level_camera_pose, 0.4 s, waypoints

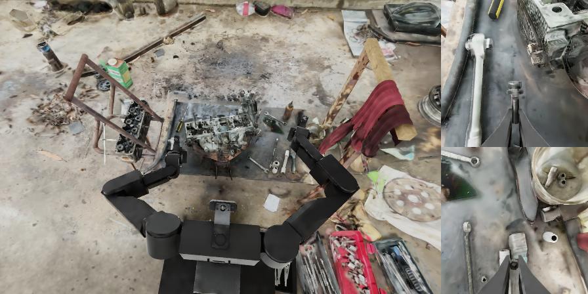R 423 1071 735, 21 88 43, 92 -3 -39, 8. L -204 1132 677, 1 75 66, 100 1 -4, 7. Camera 1205, 1 84 54, 100 -1 0
R606768434521588543592497461008 L449783419501575566600501496007

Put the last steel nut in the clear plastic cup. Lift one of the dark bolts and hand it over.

R616763441527586544586499450000 L450780417507571570599503488000
